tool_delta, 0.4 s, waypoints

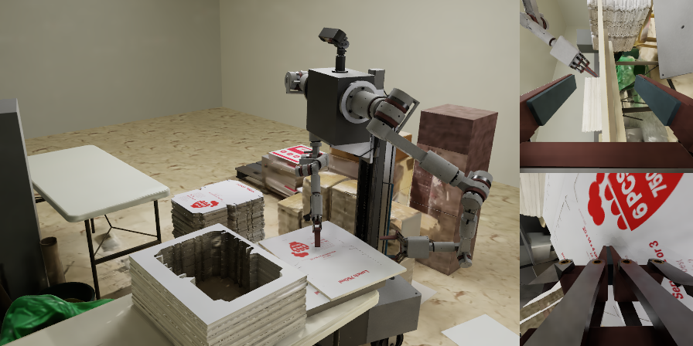R 230 909 1668, -1 76 -64, 0 64 76, 0. L 486 941 1689, -99 9 13, 9 100 -1, 78. Camera 973, 0 34 94, 100 0 0

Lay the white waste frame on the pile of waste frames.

R501508511499501500500 L499490576509500500458
